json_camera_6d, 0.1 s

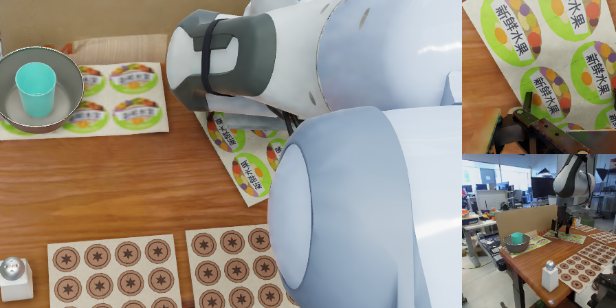R 13 -54 1003, -20 41 89, -98 -1 -21, 85. Camera 861, 19 -43 -88
{"arm": {"position": [0.013, -0.054, 1.003], "rotation": [0.082, 0.913, -0.400, -0.977, -0.006, -0.213], "gripper": 0.085}}

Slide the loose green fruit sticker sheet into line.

{"arm": {"position": [0.015, -0.025, 0.996], "rotation": [-0.024, 0.885, -0.466, -0.980, -0.112, -0.162], "gripper": 0.085}}
